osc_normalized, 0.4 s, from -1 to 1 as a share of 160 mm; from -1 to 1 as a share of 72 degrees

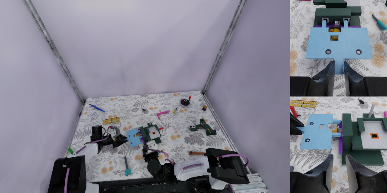R 218 35 127, 95 27 -13, 28 -96 1, 24. L 290 162 93, 25 -93 -26, -97 -26 0, 16. Camera -95 53 879, 70 -5 -72, -9 -100 -2

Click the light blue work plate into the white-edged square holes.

[0.000, 0.000, 0.000, 0.000, 0.000, 0.000, 0.46, -0.001, -0.010, -0.001, 0.000, 0.000, 0.000, 1.00]
